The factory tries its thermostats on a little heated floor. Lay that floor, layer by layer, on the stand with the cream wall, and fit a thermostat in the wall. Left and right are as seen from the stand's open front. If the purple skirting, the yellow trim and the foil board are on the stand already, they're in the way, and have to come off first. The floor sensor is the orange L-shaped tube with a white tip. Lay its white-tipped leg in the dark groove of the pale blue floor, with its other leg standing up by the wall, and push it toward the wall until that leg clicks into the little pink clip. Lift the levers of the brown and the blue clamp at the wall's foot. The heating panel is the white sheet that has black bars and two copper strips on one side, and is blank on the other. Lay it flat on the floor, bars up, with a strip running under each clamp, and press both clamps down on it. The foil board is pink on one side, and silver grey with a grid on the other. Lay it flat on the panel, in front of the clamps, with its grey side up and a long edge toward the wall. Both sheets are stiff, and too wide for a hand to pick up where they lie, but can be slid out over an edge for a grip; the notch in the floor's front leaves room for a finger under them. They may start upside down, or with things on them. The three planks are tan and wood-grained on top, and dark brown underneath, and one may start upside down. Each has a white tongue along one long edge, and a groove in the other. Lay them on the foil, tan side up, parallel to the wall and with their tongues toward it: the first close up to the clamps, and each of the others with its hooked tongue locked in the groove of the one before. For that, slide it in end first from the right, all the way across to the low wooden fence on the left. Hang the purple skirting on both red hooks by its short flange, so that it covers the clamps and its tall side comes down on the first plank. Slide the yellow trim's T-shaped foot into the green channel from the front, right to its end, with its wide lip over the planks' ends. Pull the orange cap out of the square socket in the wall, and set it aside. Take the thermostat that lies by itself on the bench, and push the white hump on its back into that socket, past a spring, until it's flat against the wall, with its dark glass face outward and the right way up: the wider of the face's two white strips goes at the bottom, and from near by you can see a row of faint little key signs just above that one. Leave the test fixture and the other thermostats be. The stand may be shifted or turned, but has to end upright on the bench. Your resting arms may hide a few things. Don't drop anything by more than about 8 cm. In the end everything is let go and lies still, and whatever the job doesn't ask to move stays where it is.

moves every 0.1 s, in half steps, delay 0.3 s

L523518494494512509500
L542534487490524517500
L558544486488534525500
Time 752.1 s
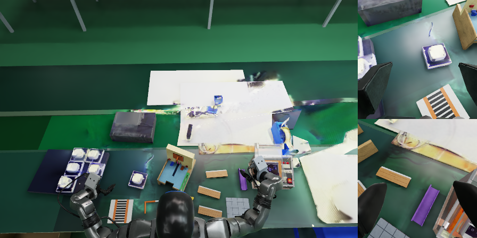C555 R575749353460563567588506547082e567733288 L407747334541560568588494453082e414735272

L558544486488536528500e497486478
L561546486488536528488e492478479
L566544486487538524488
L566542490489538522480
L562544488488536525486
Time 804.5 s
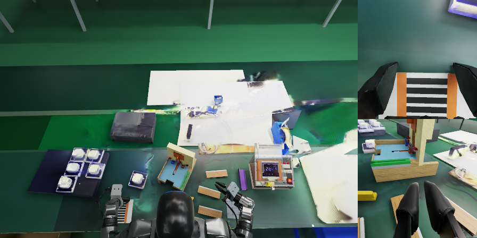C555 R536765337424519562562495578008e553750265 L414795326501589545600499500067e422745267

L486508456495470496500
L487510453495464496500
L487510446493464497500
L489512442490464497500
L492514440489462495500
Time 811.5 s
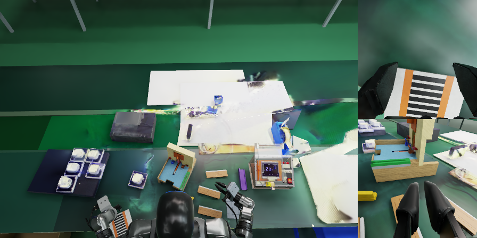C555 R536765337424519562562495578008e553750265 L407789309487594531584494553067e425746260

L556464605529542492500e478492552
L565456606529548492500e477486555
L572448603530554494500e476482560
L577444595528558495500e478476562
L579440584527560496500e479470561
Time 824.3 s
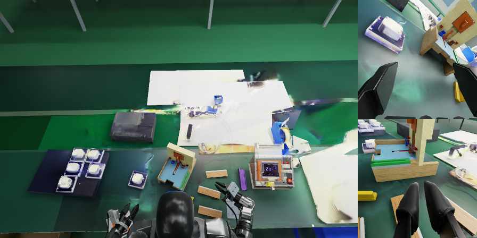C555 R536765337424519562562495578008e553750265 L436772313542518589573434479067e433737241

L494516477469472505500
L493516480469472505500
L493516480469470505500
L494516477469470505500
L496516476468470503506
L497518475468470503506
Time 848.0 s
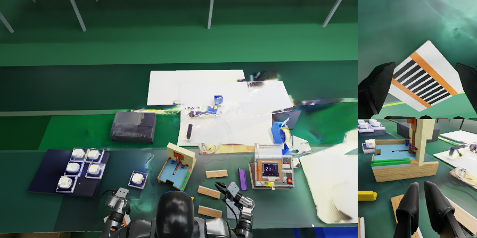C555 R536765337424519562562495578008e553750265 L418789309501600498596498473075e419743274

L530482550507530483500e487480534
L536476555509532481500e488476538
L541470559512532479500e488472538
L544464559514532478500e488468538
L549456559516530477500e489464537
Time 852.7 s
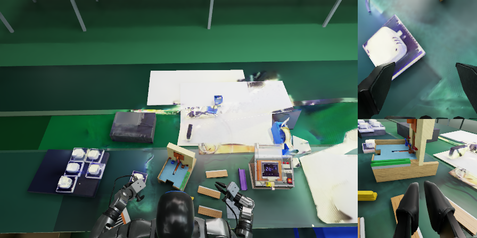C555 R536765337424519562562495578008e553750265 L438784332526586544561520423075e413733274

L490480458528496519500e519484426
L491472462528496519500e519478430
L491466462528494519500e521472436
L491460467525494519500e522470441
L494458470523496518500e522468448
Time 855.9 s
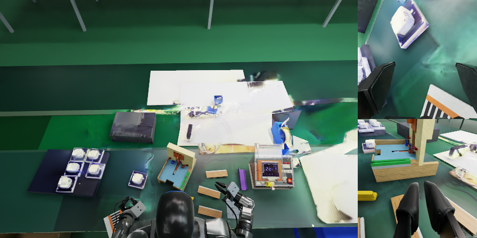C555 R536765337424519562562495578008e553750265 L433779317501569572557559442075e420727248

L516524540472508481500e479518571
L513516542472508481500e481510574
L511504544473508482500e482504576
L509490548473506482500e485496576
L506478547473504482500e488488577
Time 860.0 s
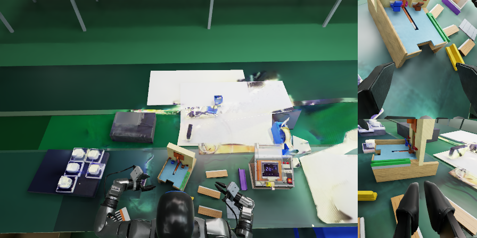C555 R536765337424520562562495578008e553750265 L458765337584548527549457424075e415735282

L456508462504444463500e536516404
L442508460503442473500e538504405
L432508455502440482500e540494411
L427508448501442487500e542484417
L427506444500446493500e540478425
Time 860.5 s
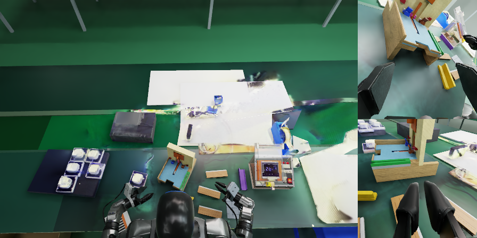C555 R536765337424520562562495578008e553750265 L453770328579519558556439444075e422742262

L432504445499452498500e537476438
L442502448498458501500e532476448
L457500457497468502500e526478460
L474500470497480500500e519484475
L490500482497490500500e510490486
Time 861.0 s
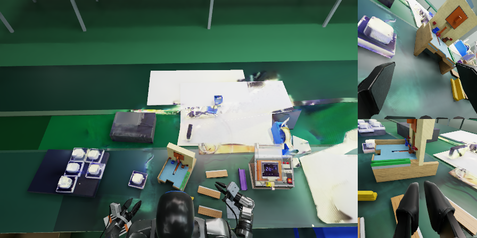C555 R536765337424520562562495578008e553750265 L437772317550515586570435471075e430740246

L499502488
L504504488
L505504489
L505504489
L505504489
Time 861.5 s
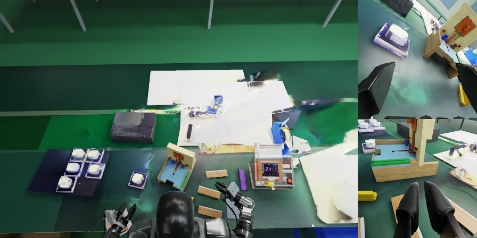C555 R536765337424520562562495578008e553750265 L432771314539516591574436479075e432738242

L507504493
L507502495
L503502498
hold
hold
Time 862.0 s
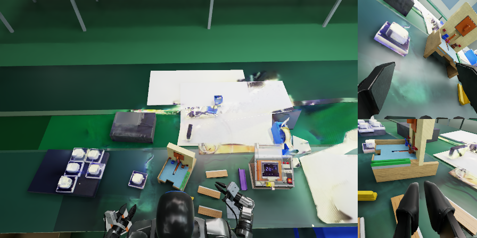C555 R536765337424520562562495578008e553750265 L432772313538517591574435481075e433737241

hold
L504500502502502499500e498502504
L515500514500510497500e491508511
L532498529502522496500e483514524
L551496542502534496500e473520538
L566496549503546498500e466522553
L577494554502554503500e463522565
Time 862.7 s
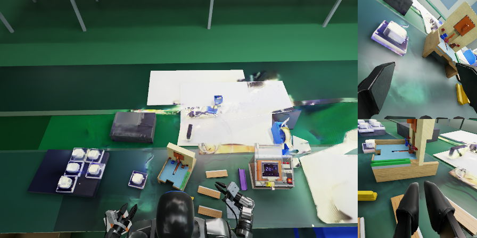C555 R536765337424520562562495578008e553750265 L434772314541516590572435478075e432738243

L580492551501558509500e460518575
L581490546500562514500e461512584
L576488542499562523500e459502592
L564488538497562531500e463492597
L547488536499556540500e466480597
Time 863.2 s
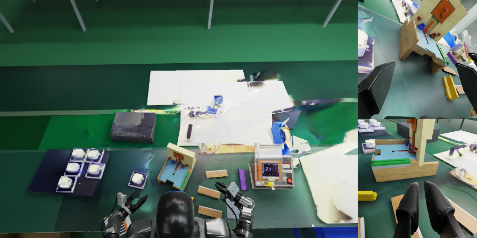C555 R536765337424520562562495578008e553750265 L448769326570513570560437451075e424742256

L529486534501550546500e471468594
L507486534501540553500e473456587
L488480538500530556500e477448579
L473474541503520557500e482442569
L461468542505512555500e486438556
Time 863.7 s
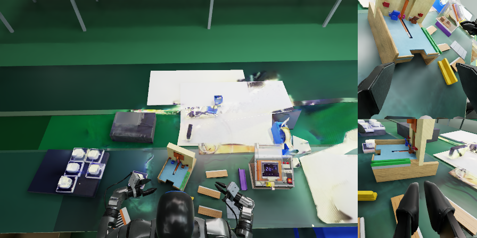C555 R536765337424520562562495578008e553750265 L459764336587534535548452426075e416739277

L450464540506504554500e489438544
L444458539507496549500e493442532
L444456535510492542500e495448521
L450456530509490533500e496456515
L458462524508490526500e497464510
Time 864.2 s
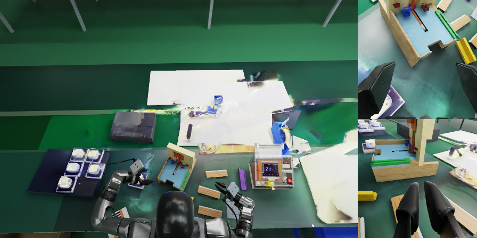C555 R536765337424520562562495578008e553750265 L453758344571566525552475419075e413726291

L472470520507492517500e499476506
L480480514507494510500e500486503
L488482514507496507500
L489482512508498504500
L490482514508498504500
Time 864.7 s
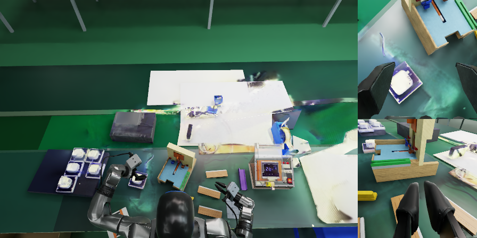C555 R536765337424520562562495578008e553750265 L446753347556578529559487420075e412719294

L490482514510498503500
L490482514510496503500
L494484512507498503500
L496490508
L495496503
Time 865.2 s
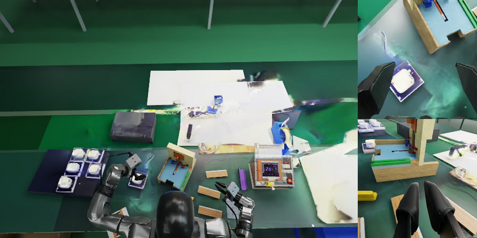C555 R536765337424520562562495578008e553750265 L445752348554578530560489420075e412718294

hold
hold
hold
hold
L503504498499500498500e500502500
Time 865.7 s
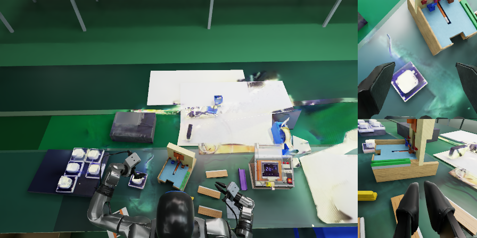C555 R536765337424520562562495578008e553750265 L444750349553578533560492421075e412718294

L511510495497502492500e500510497
L525520490496506483500e501522494
L540528484496508473500e501534492
L550532477498508465500e504544485
L555530474497506458500e506552477
L555526471497502451500e508558470
L550522467499496447500e510560459
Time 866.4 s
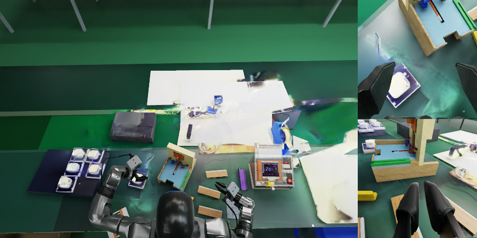C555 R536765337424520562562495578008e553750265 L448756346561574527557482420075e413722292

L539520465500486444500e514560444
L529512468503478442500e517556434
L514506471504468443500e522548423
L494502470505458448500e526540416
L474502470504450453500e531530408
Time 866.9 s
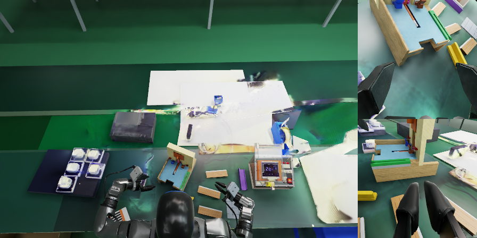C555 R536765337424520562562495578008e553750265 L457766337583549527550458425075e415735282

L455502468505444462500e535518407
L441502465505440469500e538506408
L430502459504440478500e540496411
L425502455504440485500e541488420
L424502451501444492500e542482427
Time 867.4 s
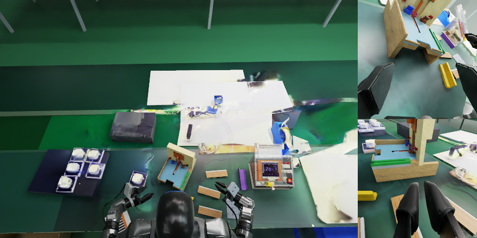C555 R536765337424520562562495578008e553750265 L453770328579521557557439445075e421742263

L430500449500448497500e537478438
L440498452500456500500e532478448
L454494462501468502500e525480463
L471494476502480499500e517488476
L488496486500490497500e511492488
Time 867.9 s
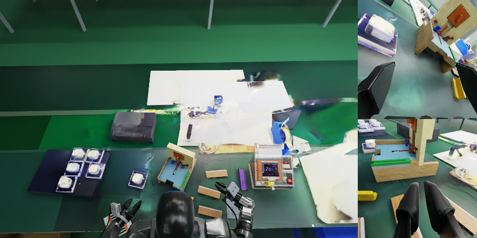C555 R536765337424520562562495578008e553750265 L437773317550517585570435472075e430740246

L498498490500494497500
L500498490
L501498492
L503500493
L505500494
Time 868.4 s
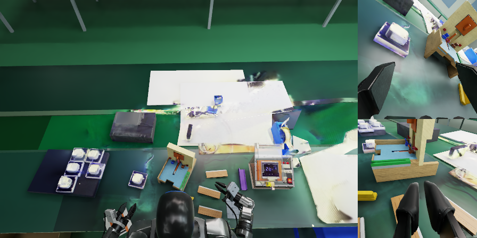C555 R536765337424520562562495578008e553750265 L432772314540517590574436479075e432738243

L504500495
L503500498
hold
hold
L489510481492504513500
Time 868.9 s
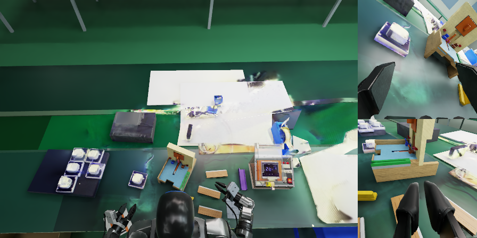C555 R536765337424520562562495578008e553750265 L432772314539517591574436480075e433738242

L476520463486508525500
L464526452480514538500
L461528452480514541500
L461528452480514541500
L460528450480514541500
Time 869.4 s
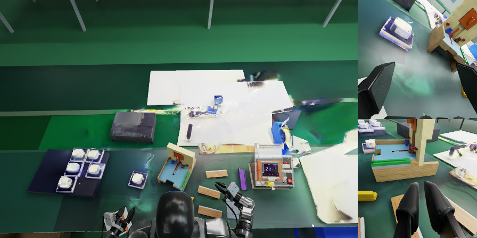C555 R536765337424520562562495578008e553750265 L430774309540524589578440482075e432735241

L457528449480516541500
L457530449480514541500
L457530449480514541500
L458530447480514541500
L457528449480514541500
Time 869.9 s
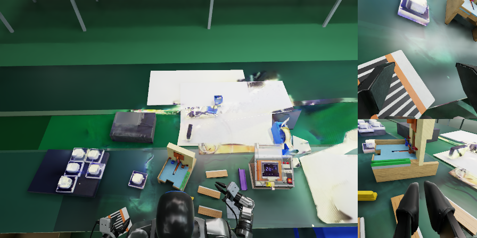C555 R536765337424520562562495578008e553750265 L422780298538548579590462480075e430730239

L462524456484512536500
L468518464485510530500
L476512476489506520500
L478510479491504516500
L479510481491504516500
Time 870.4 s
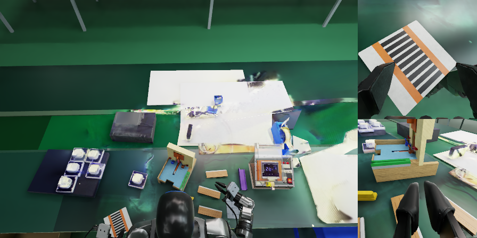C555 R536765337424520562562495578008e553750265 L415786288530566569595483474075e429727238

L479508481491504516500
L481508479491504516500
L479508481492502513500
L480508482492502513500
L480508482492502513500
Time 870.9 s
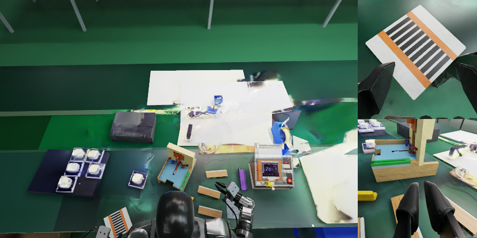C555 R536765337424520562562495578008e553750265 L413788285526572564595491472075e429726238

L485504486494502512500
L488502489496502508500
L490500492496502505500
L489500495
L489502495
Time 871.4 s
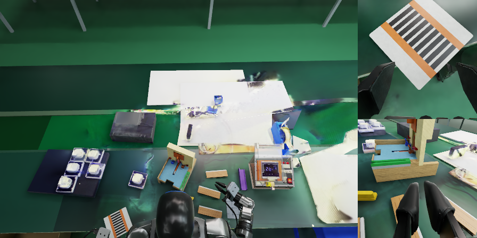C555 R536765337424520562562495578008e553750265 L411789282522576561595496470075e429726238

L491502494
L493500497
hold
hold
hold
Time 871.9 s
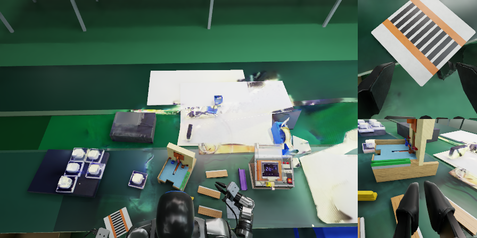C555 R536765337424520562562495578008e553750265 L410789282521577560595498470075e429726238

hold
L499516498
L498532497
L501536494
L505530489497498500500
L506518491
L508508497
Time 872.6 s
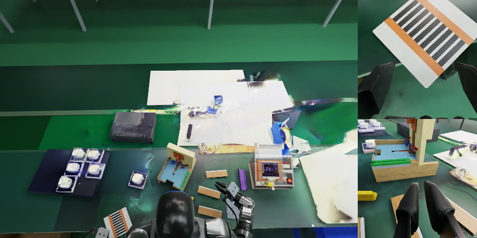C555 R536765337424520562562495578008e553750265 L408792282520577560595499470075e428728239

L507502510
L510500522503502498500
L514502520503492498500
L516500516502482499500
L513500508502484499500
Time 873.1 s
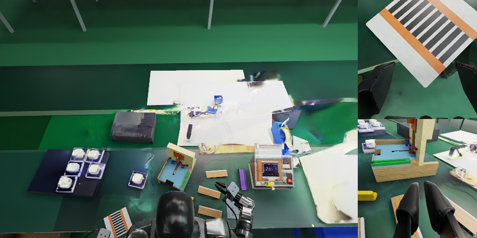C555 R536765337424520562562495578008e553750265 L409795282520578560595499470075e429730240

L510502503500490497500
L505502504
L506502501
L505492497
L503482493
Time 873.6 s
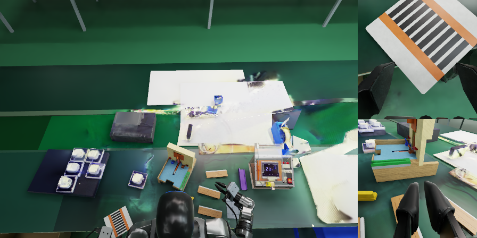C555 R536765337424520562562495578008e553750265 L410794284515577561597500476075e430729238

L500474493
L498470497
L498478501
L500488503
L500494503
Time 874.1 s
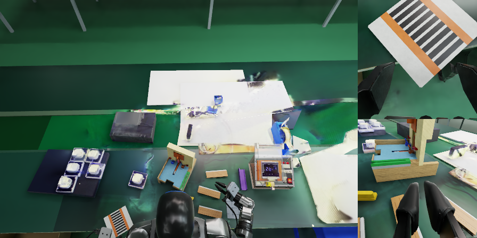C555 R536765337424520562562495578008e553750265 L411792283515578561598499478075e431727237

hold
hold
hold
hold
hold
hold
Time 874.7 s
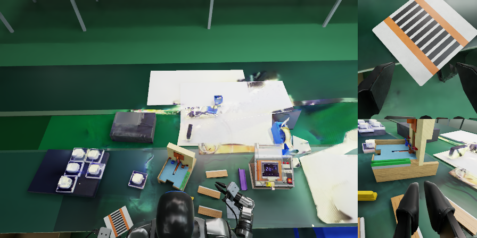C555 R536765337424520562562495578008e553750265 L411790283515577562598499478075e431725236

hold
L499494496500500517500
L498490490504500534500
L504492488507502544500
L506494491512504548500
L510498490512506548472
L512502489511506546472
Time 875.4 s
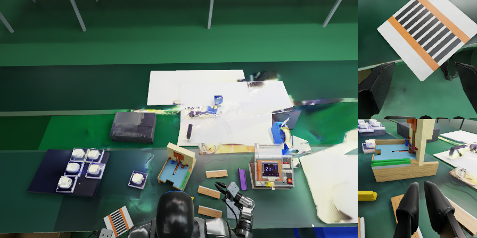C555 R536765337424520562562495578008e553750265 L410789281505578563597510480075e434724234

L515504490511508546462
L516504489511508546476
L518506487512508545488
L520506491512510545500
L522508490511510544500
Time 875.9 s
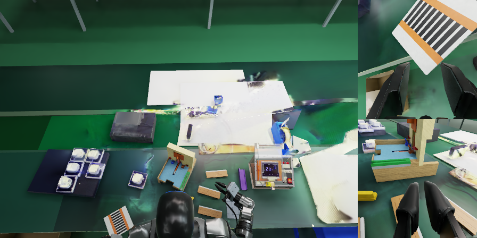C555 R536765337424520562562495578008e553750265 L411788278478569569587546481032e444725231

L519508489511508544500
L518508487512508545500
L521510488513508542500
L522510487511508544500
L522510487511508544500
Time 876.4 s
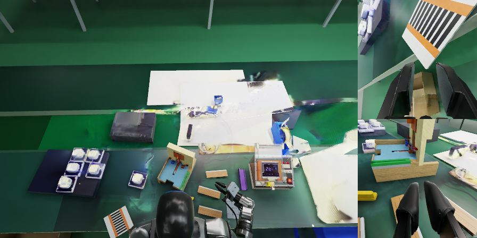C555 R536765337424520562562495578008e553750265 L412789276459550576564575485026e452731231

L522512487511508544500
L522514487510506542500
L525516487509506540500
L526516489509506540500
L525520497506508530500
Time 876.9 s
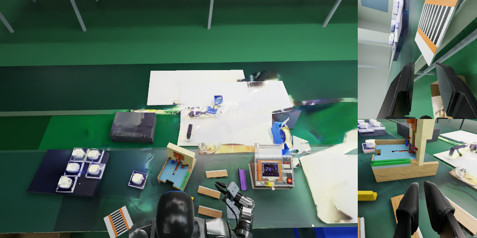C555 R536765337424520562562495578008e553750265 L414790274448525582533594492026e453738235

L519520503504506519500
L516520506501506512500
L516518509501506509500
L515518511500506507500
L515518511500504507500
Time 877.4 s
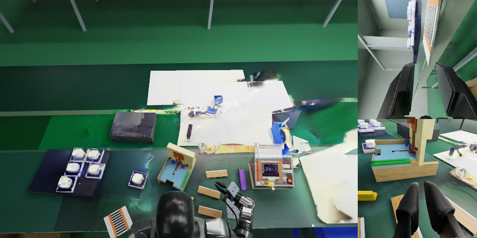C555 R536765337424520562562495578008e553750265 L416793273446505584508600499026e451746242

L516514509500504503500
L515510504
L514506502499506498500
L513506505499506498500
L513506505499506498500
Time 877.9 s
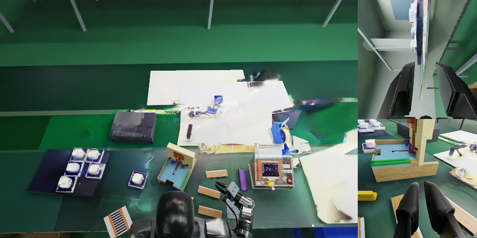C555 R536765337424520562562495578008e553750265 L416795275446500584500600500026e449750247

L512506506
L511504505
L507504503
L504502502
hold
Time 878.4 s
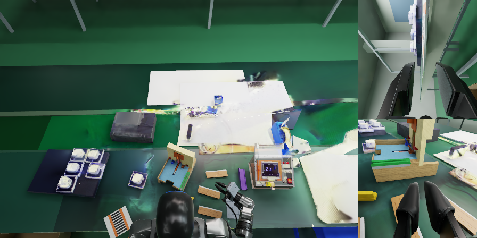C555 R536765337424520562562495578008e553750265 L417795275447501585500600499026e449751247

hold
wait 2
L492500513
L486500525
L483498529
L483496521
